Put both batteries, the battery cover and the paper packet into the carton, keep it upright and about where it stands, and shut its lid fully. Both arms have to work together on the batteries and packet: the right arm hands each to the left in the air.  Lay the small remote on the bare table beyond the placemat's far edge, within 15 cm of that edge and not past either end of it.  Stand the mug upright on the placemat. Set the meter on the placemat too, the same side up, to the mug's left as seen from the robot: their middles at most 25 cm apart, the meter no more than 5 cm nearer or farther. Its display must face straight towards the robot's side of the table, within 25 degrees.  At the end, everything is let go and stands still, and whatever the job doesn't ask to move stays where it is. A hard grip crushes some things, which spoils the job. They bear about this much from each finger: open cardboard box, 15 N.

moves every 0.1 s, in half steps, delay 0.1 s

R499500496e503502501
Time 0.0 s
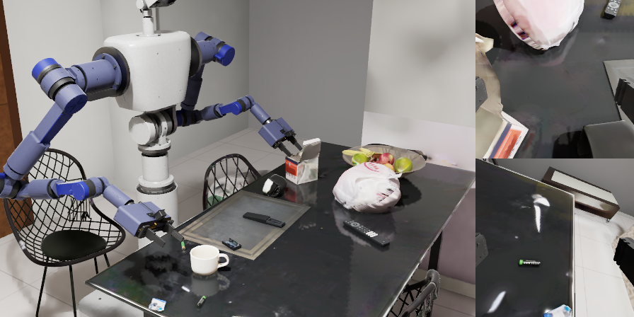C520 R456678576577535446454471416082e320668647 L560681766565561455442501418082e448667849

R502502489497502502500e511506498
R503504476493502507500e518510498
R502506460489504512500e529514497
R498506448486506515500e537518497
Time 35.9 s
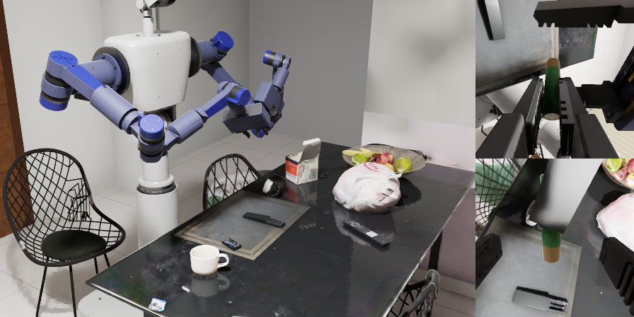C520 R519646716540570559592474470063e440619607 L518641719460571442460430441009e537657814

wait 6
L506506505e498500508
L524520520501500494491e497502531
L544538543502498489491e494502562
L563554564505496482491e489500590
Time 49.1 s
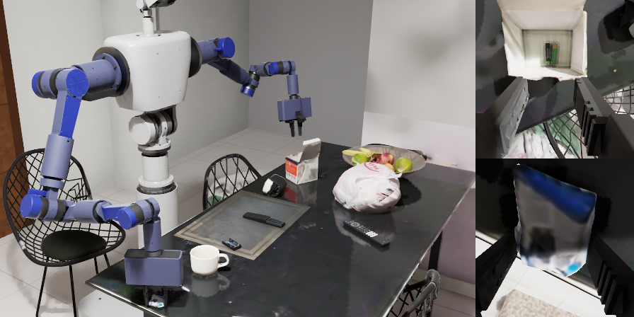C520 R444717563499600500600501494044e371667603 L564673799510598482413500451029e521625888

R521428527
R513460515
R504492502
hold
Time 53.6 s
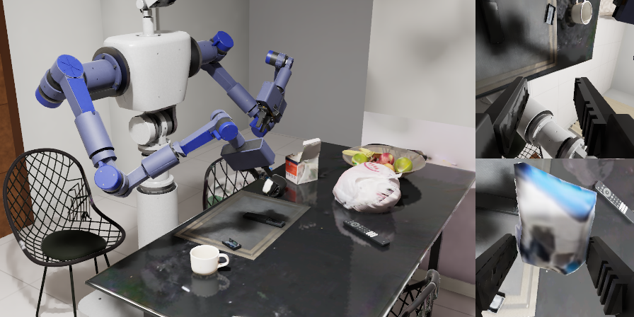C520 R523663664549578540584470455043e417644601 L520641717460571442460429442029e538656813

R492460629523502506500e543454499
R483470616521502510500e539454500
R478478602518504512500e537456501
R477484586515502511500e532458500
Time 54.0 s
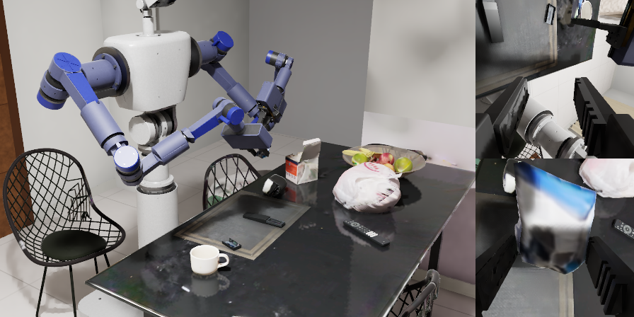C520 R522655689546573551584483448043e426635600 L520641717460571442460429442029e538656813

R476490572512502511500e524464500
R478494556510504510500e520470501
R481498542508502509500e516474499
R486500529506502505500e512482499
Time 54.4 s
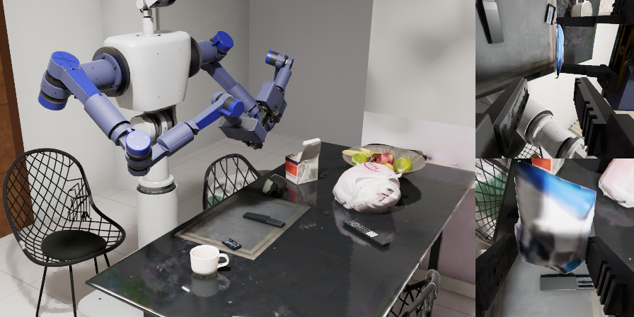C520 R516653705541571557583496444043e432627601 L520641717460571442460429442029e538656813

R492500517e507490500
R497500507e504496502
hold
hold
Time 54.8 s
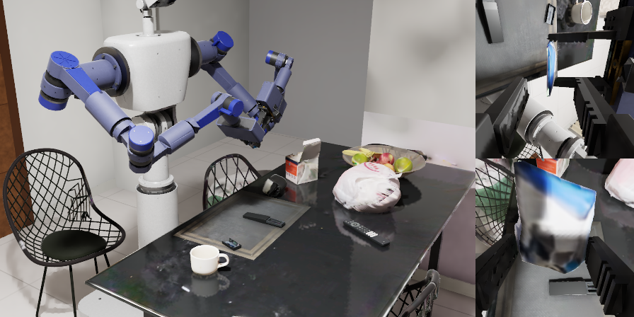C520 R515653709540570558582500443043e434625601 L520641717460571442460429442029e538656813

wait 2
R508484512
R517470525
R519464528
R519464528
R511480517
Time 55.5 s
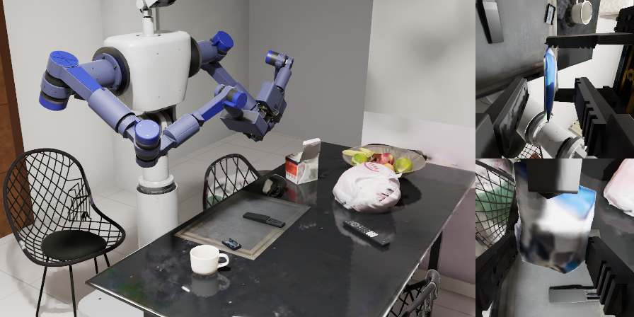C520 R518647714540570559583500444043e437622605 L520641717460571442460429442029e538656813

R502496506
hold
hold
hold
L500500500500500500470
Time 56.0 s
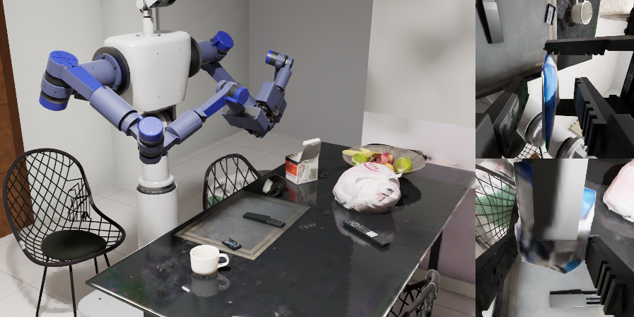C520 R519645716540570559583500444043e439621607 L520641717460571442460429442029e538656813

L500500500500500500470
L500500500500500500484
hold
hold
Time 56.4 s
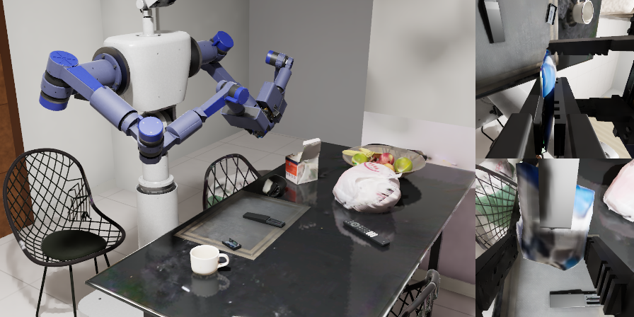C520 R519645716540570559583500444043e439621607 L520641717460571442460430441004e538656813

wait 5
R500500500501500502514
R500498500501500502507
hold
hold
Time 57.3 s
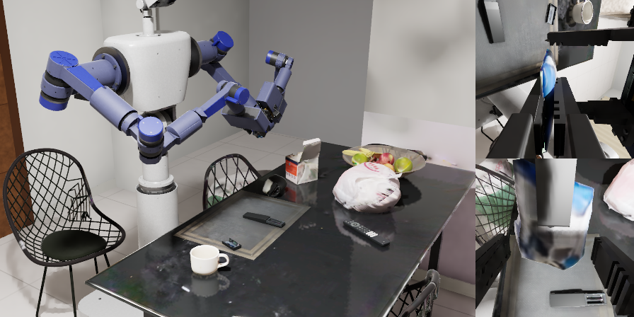C520 R519645716540570559583500444051e439621607 L520641717460571442460430441004e538656813

hold
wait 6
L507504507501500497497e501500509
L526518524500500493497e501500533
L547536548501498487497e496500566
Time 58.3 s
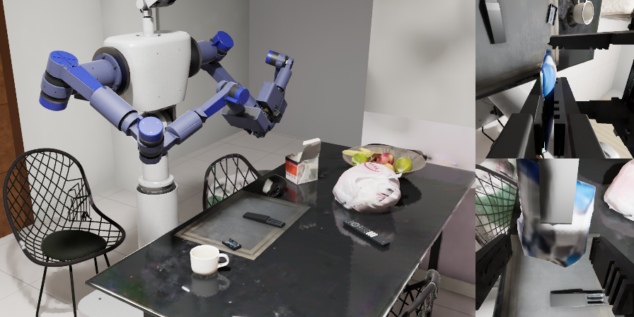C520 R519645716540570559583501444050e439621607 L521642718461572442459430442004e538656816

L565550574505496482497e492498595
L578558599507498478497e488488620
L585562624511500473497e480478637
L587560644515502468497e473462649
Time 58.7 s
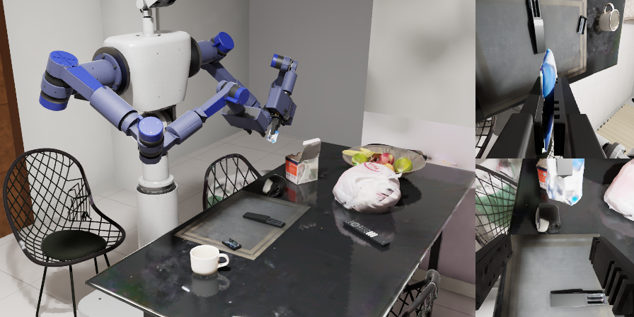C520 R519645716540570559583501444050e439621607 L536653736472578445449439440004e536654837

L582552655518508466497e470446651
L575540662522512465497e466430645
L566526663527514465497e464416636
L557512657528518466497e464406621
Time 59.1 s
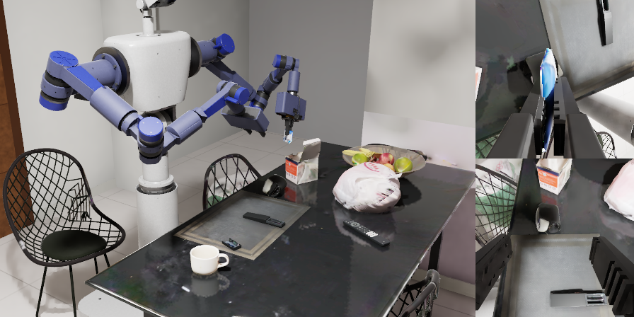C520 R519645716540570559583501444050e439621607 L553662769491590458430464438004e530642867

L547498643529520471497e467404600
L536490621526520475497e472408580
L528484597523518480497e477420559
L520486571520514486497e485438539
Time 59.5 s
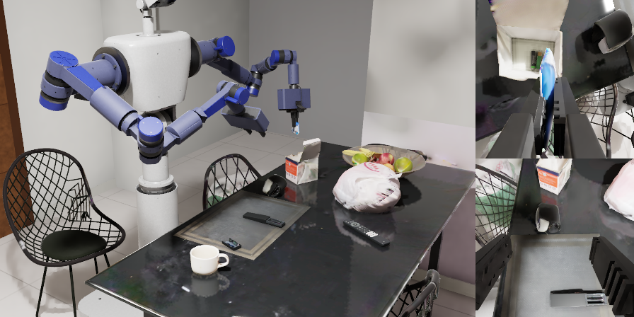C520 R519645716540570559583501444050e439621607 L562661798506597476416492446004e523623887

L510492539512508492497e493462522
L505496514e496486508
hold
hold
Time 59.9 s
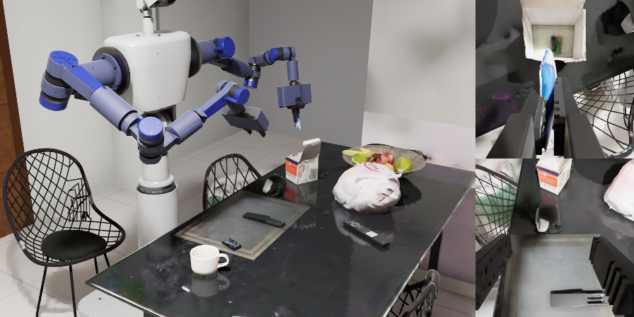C520 R519645716540570559583501444050e439621607 L564660805510598482413500450004e522616892

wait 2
L512524492e501514494
L534590475497496502497e500546478
L544664458497494502497e491582462
L529706454e483598451
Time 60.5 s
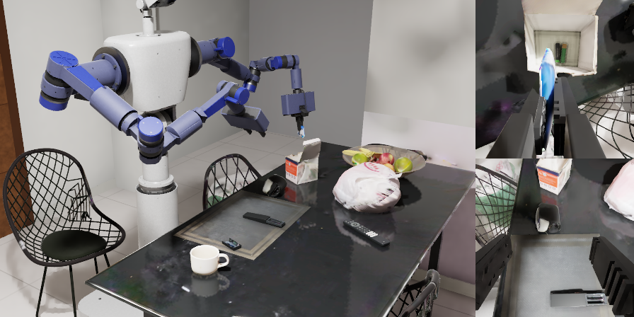C520 R519645716540570559583501444050e439621607 L570673801510598481414499449004e521622889

L503696454503504501497e479588451
L491630470504506499497e484558465
L494550487e491522487
L499510498
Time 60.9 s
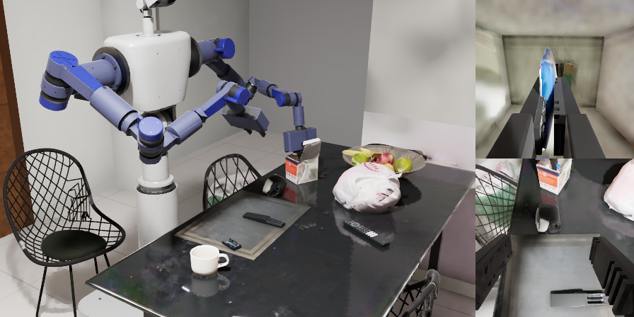C520 R519645716540570559583501444050e439621607 L571706793510598483413500450004e518637880

hold
hold
hold
L500500500500500500521
L500500500500500500521
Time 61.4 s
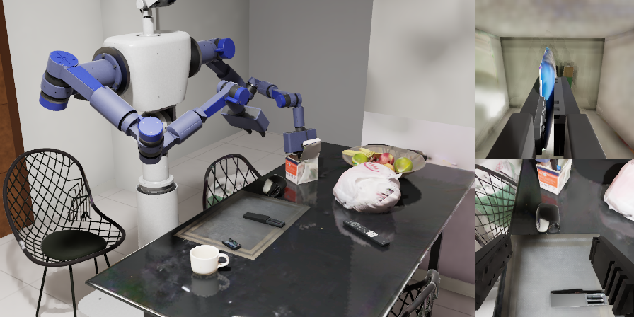C520 R519645716540570559583501444050e439621607 L571707793510598482413500451008e518638880

L500500500500500500511
hold
hold
hold
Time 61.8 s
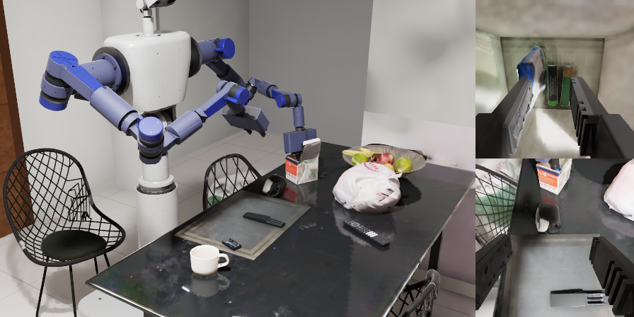C520 R519645716540570559583501444050e439621607 L571707793510598482413500451023e518637880

L492452510
L486406522
L486400526500500500506
L488406525500500500506
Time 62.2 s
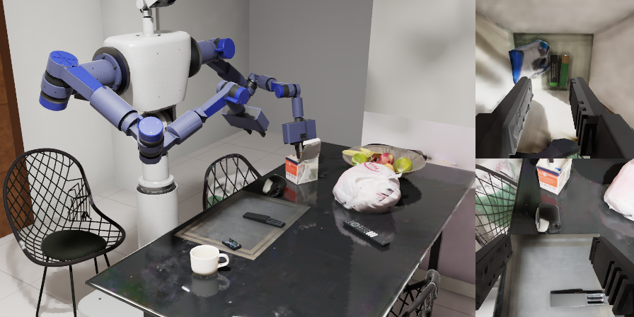C520 R519645716540570559583501444050e439621607 L569694796510598482413500451025e519632884

L488406525
L487406523
L487406523
L489406522
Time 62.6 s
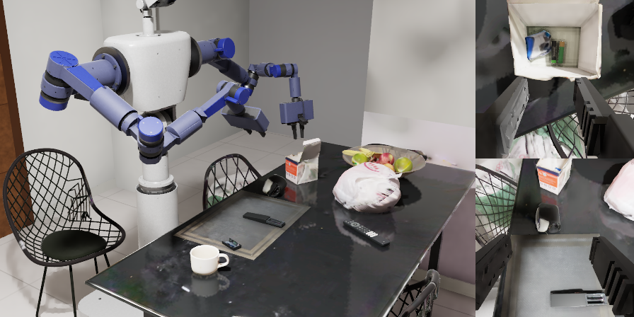C520 R519645716540570559583501444050e439621607 L566674802510598483413500451029e520623889

L493448512
L499488503
hold
hold
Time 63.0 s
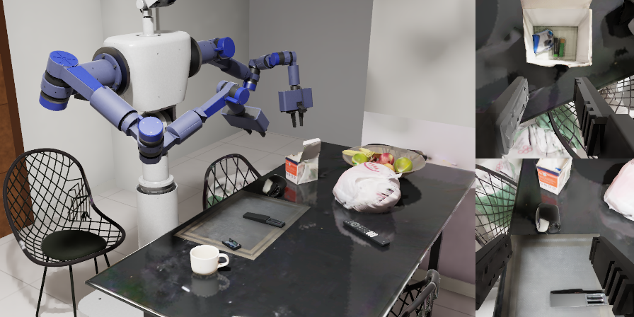C520 R519645716540570559583501444050e439621607 L566664804511598483413501451029e521618891

R501504497497498499500e500498500
R502516492493496497500e499498498
R500530483491492497500e497500495
R499542477485488496500e495498493
R497554468481486496500e497496492
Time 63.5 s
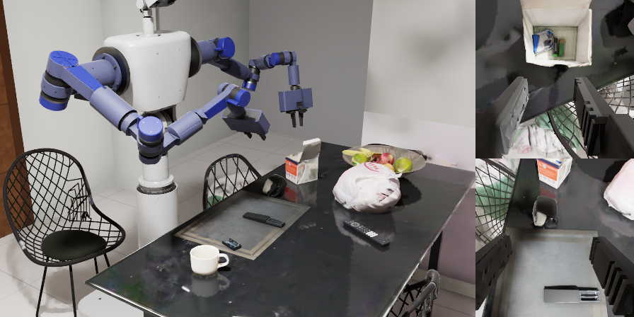C520 R519648714539572558585496447050e439620606 L566664804510598483413500451029e521618891

R497564461476482497500e496496491
R496572452473478496500e496496491
R493578444472474495500e494498487
R492582435471472496500e493496486
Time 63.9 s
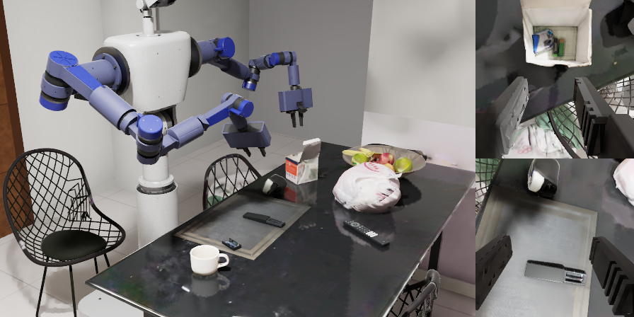C520 R518664704533581548592483465050e438620604 L566664804510598483413500451029e521618891

R488586429470470499500e494494487
R484586424468468500500e493496486
R482584418470466501500e494496487
R480582414471466503500e493494486
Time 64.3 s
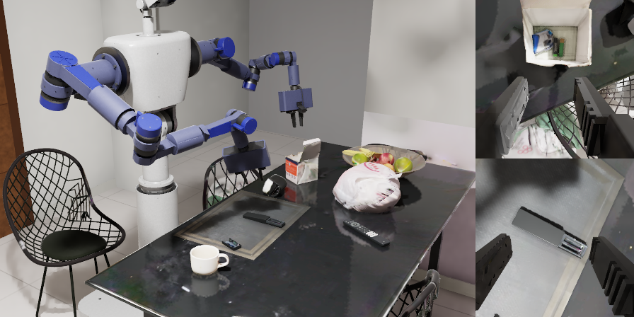C520 R515683688524591535597477494050e436619601 L566664804510598483413500451029e521618891

R476578412471466503500e493494486
R473572412473464504500e493494486
R472568410476466507500e493494486
R472560413477468509500e494494487
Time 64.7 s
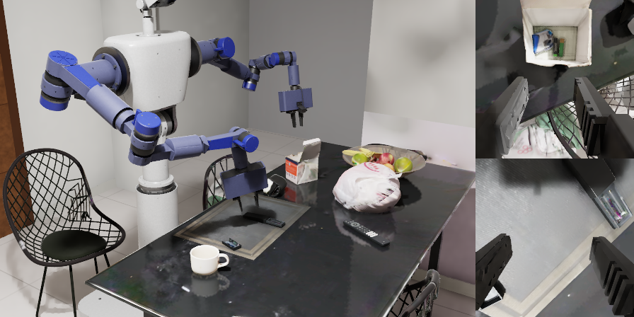C520 R510700669514597519594481527050e435618598 L566664804510598483413500451029e521618891

R474552419480470509500e495494489
R474546423484472509500e493496490
R474538430486476507500e492496488
R478530440488480508500e494496492
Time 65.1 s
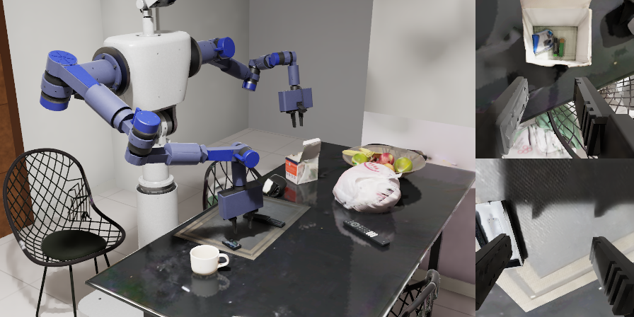C520 R504711652505600507586492550050e433616595 L566664804510598483413500451029e521618891

R483524454490482507500e497496495
R486516466493488505500e498498497
R494508480497494502500e498498497
R499502491e500498500
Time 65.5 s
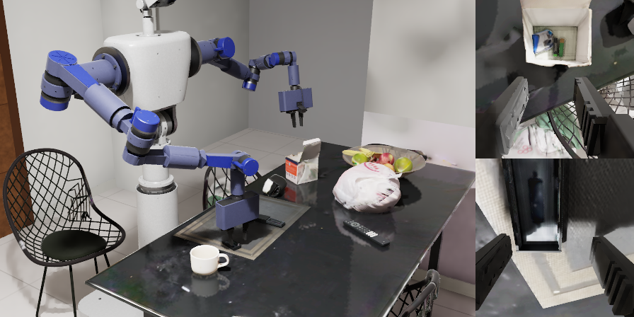C520 R500715642500600501580499560050e432616594 L566664804510598483413500451029e521618891

R500500500
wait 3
R497504499
R496506501
R496506501
R494508499
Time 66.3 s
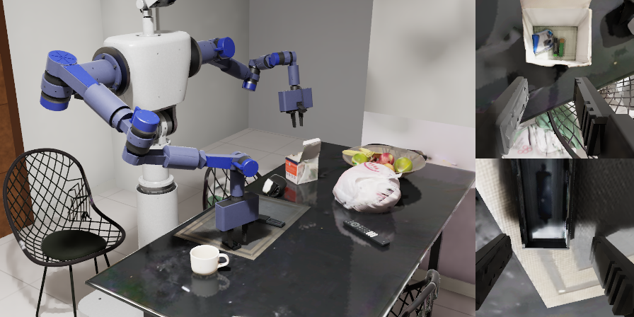C520 R500716641500600501580500561050e432616594 L566664804510598483413500451029e521618891

R496508501
R496506501
R496506501
R498508501
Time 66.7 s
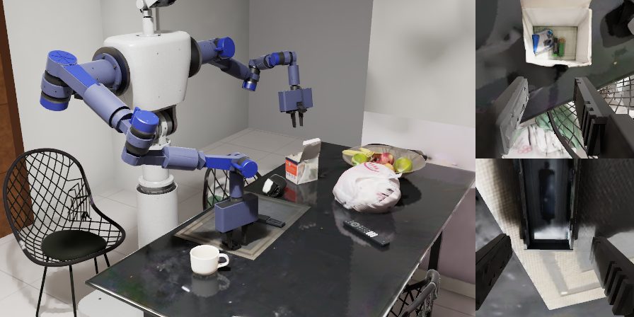C520 R499717641500600500580500561050e432616593 L566664804510598483413500451029e521618891

R500508500
R498508501
R498508501
R500508500
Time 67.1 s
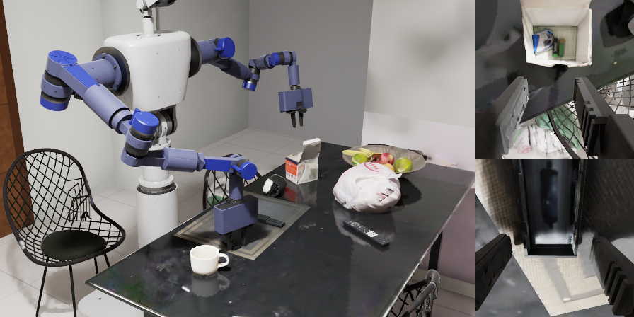C520 R499718641500600500580500560050e432617593 L566664804510598483413500451029e521618891

R500506500
R500506500
R500506500
R498506501
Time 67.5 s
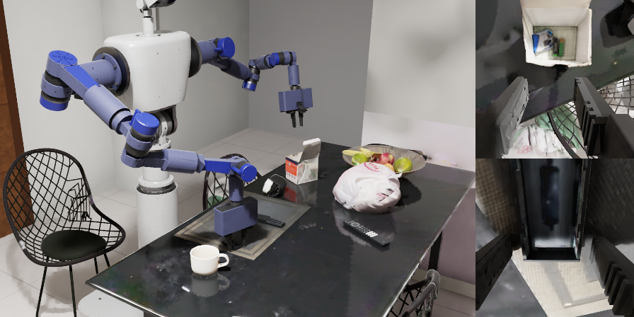C520 R499720640500600500580500560050e432617594 L566664804510598483413500451029e521618891

R500508500
R500508500
R498506501
R500500500
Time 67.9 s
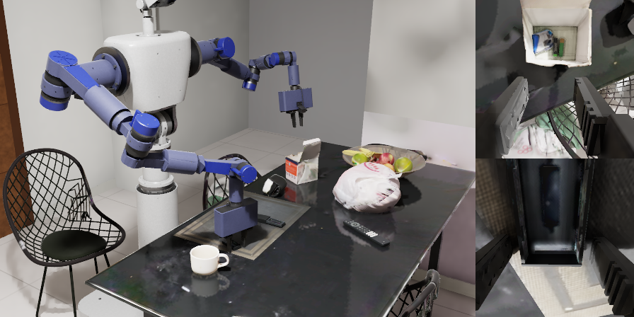C520 R499721640500600500580500560050e432618594 L566664804510598483413500451029e521618891

R500500500
R500500500
R500498500
R497498499
hold
R501498502
hold
R500500500500500500460
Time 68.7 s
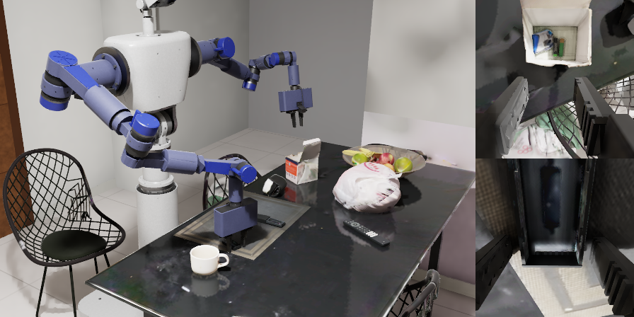C520 R499721641500600500580500561050e432618594 L566664804510598483413500451029e521618891

R500500500500500500460
R500500500500500500464
R500500500500500500468
R498500501500500500468
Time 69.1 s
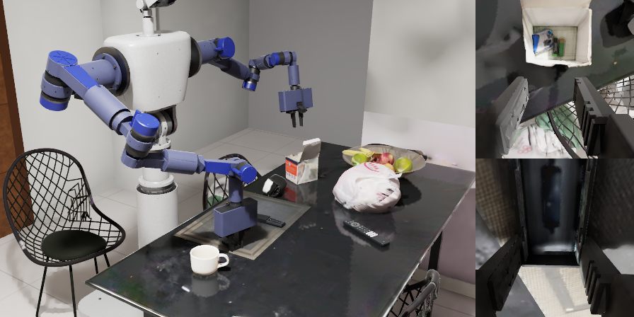C520 R499721641500600500580500561033e432617594 L566664804510598483413500451029e521618891

R500500500500500500468
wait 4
R500452500
R500404500
R502436496
R501486497
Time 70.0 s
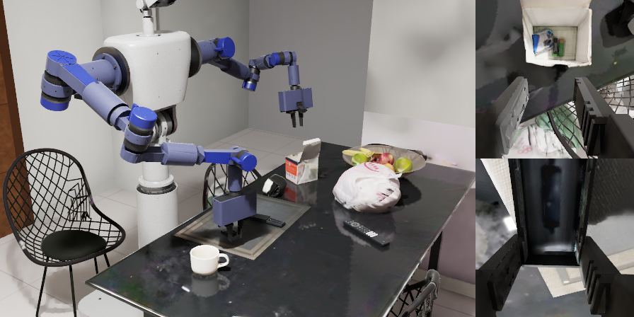C520 R499710641500600501579500561033e432613591 L566664804510598483413500451029e521618891

R500500500
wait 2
L499502491497498502500e501506497
L491506470492494506500e505520487
L482508438483488511500e512540472
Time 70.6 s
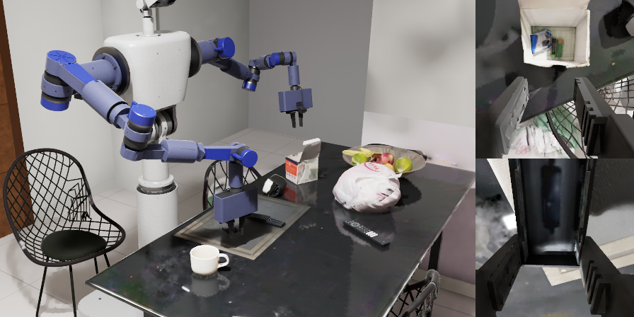C520 R499708641501600500579499561033e432611591 L565665803509598481414498449029e522620890

L473506407478482517500e521556456
L466500383474480522500e530566438
L457490362470480528500e535570423
L447478348470482530500e542568409
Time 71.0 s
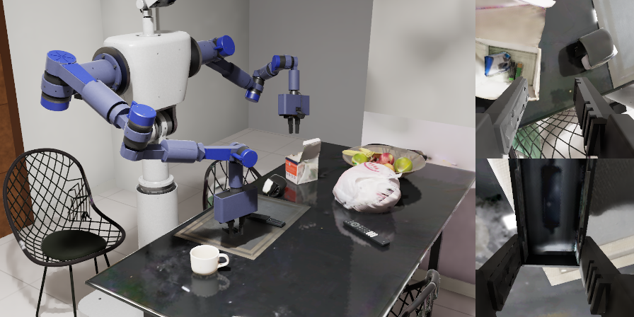C520 R499708641501600500579499561033e432611591 L558666781498594466424476439029e527631879

L437464340472486534500e548562392
L428450341476488536500e551552383
L421438346479492534500e552538377
L417432361485498532500e549524377
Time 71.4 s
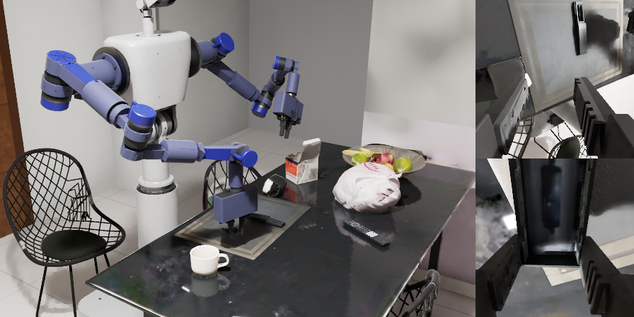C520 R499708641501600500579499561033e432611591 L543658748480583447443447437029e537643856

L416432381490500528500e545512382
L422434401493502524500e537502395
L431446424496502519500e527498411
L448458446499502513500e520494433
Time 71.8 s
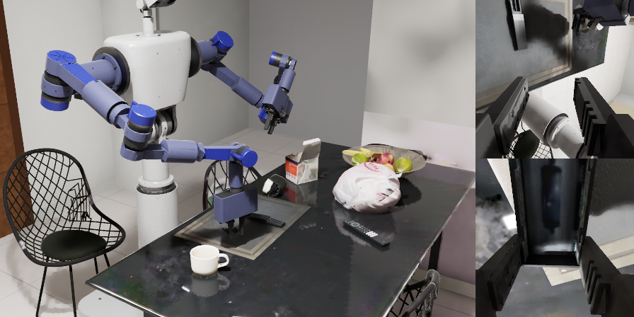C520 R499708641501600500579499561033e432611591 L528645726465574442456433440029e545646835

L470476470499502506500e511494463
L489490491e504498488
hold
hold
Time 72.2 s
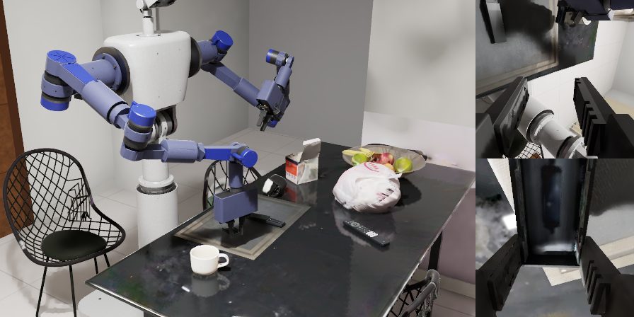C520 R499708641501600500579499561033e432611591 L520640718460571442460430441029e548646825

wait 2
R501500502e500500500
R505496511503506498490e500500500
R512488521505512494490e500498500
R518482534507516493490e503496501
R522476543512520492490e504496502
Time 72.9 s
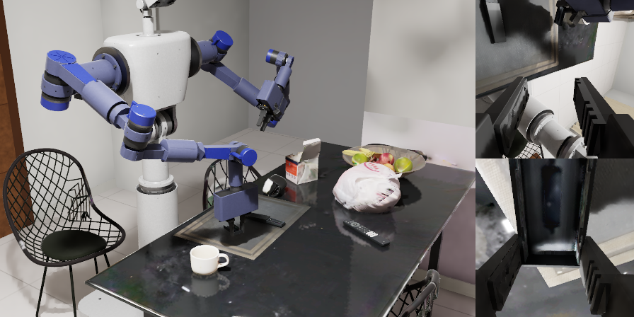C520 R500707644503600503583496555033e432611591 L520640718460571442460430441029e548646825

R523470552515524490490e504496502
R527464561517528489490e505496504
R529460567518532490490e506496505
R529454570520534491490e506494505
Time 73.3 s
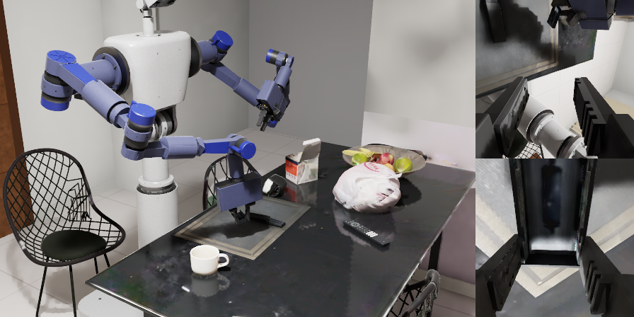C520 R505701656511599513593485535033e432611591 L520640718460571442460430441029e548646825

R528446576525534490490e505492504
R525442580526534492490e505492504
R523438579528534495490e506494505
R520434579531534496490e505494504
